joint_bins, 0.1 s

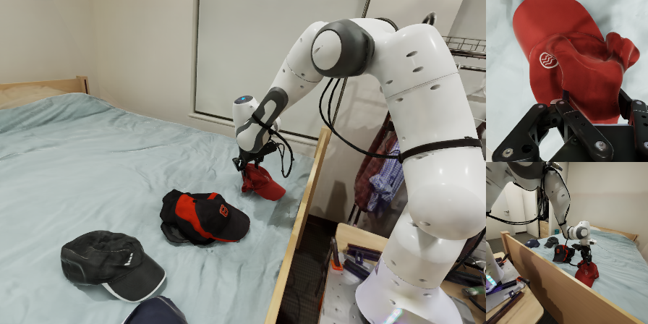R joints -19 35 -14 -110 -22 149 27, 535 -384 98, -5 -33 -94, 60 74 -29, 58. Camera 200 516 589, 35 -84 -43, -90 -43 10

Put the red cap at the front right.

128 128 128 128 128 128 128 55
